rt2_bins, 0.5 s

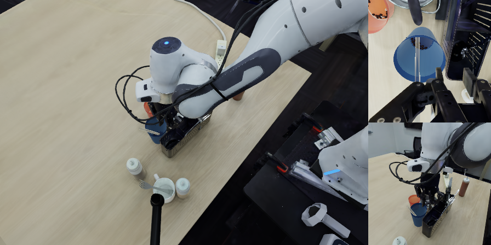R 523 384 168, -5 15 -99, -99 -15 3, 32. Camera 211 593 921, 32 -32 -89, -69 -72 0

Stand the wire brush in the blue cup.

0 96 166 138 107 124 114 161
